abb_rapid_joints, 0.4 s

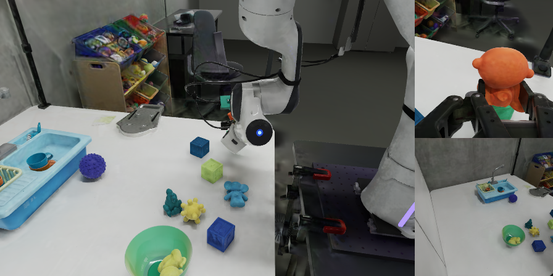R joints 1 40 -25 -134 -123 133 2, 406 -368 124, 22 -87 -43, -97 -25 2, 43. Camera 354 549 646, 15 -83 -54, -98 -17 0
MoveAbsJ [1.0,40.3,-25.2,-134.3,-123.0,132.7,1.7], vmax, fine, tool0;
g_MoveTo 42.8;

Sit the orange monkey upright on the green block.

MoveAbsJ [-0.6,48.1,-25.0,-128.5,-123.8,129.5,9.3], vmax, fine, tool0;
g_MoveTo 2.5;
